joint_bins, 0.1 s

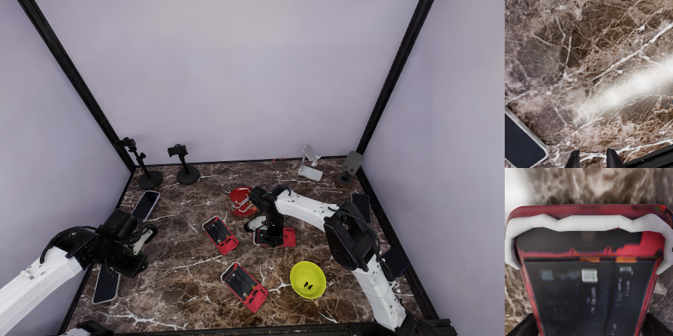R joints 45 133 107 -65 1 -43, 333 -109 14, -1 -2 -100, 99 -11 -1, 81. L joints -22 67 55 -68 0 3, 194 317 132, 15 -7 -99, -43 -90 0, 24. Camera -63 -41 826, 68 0 -73, -3 -100 -3

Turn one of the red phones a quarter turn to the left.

128 128 129 127 129 101 199 128 128 128 128 128 128 66
